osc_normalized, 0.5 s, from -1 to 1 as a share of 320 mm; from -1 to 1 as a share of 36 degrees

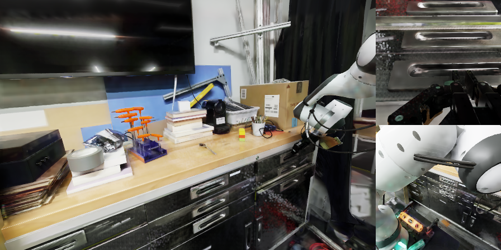R 626 -488 254, 50 6 -86, -8 100 2, 10. Camera 89 383 657, 91 -36 -23, -38 -92 -7

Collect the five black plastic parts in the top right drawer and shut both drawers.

[0.000, 0.000, -0.001, -0.003, -0.001, -0.001, 0.76]
